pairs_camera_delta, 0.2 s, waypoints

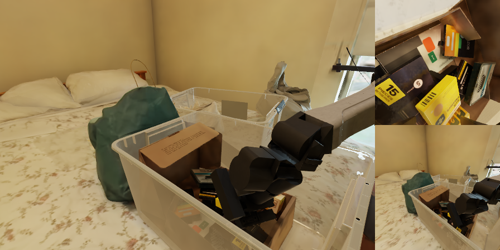R 148 194 509, -37 60 71, -27 -80 54, 69. Camera 449, 0 -91 -42

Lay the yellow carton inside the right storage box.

position x=-2 y=+3 z=+2 rotation rx=+0.6 ry=-0.9 rz=-0.6
